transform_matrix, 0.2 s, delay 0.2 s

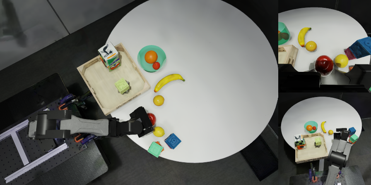R 467 -202 47, 78 -5 -63, -6 -100 0, 74. Camera 394 -290 1123, 11 21 -97, 87 -49 -1
matrix: 0.625 -0.061 0.778 0.467 -0.038 -0.998 -0.048 -0.202 0.779 0.000 -0.627 0.047; gripper: 0.074

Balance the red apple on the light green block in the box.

matrix: 0.620 -0.075 0.781 0.474 -0.043 -0.997 -0.062 -0.203 0.784 0.004 -0.621 0.049
